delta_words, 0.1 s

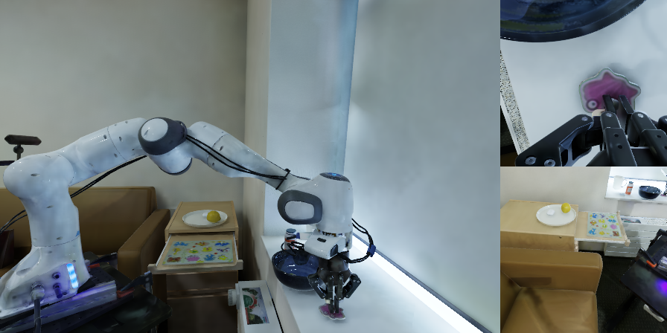R 214 443 587, 4 100 0, 100 -4 -6, 11. Camera 506, 0 13 99, 100 0 0

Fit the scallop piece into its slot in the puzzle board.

R left 12 up 67 away 7 tipnear 1 ccw 12 tipleft 1 close 11
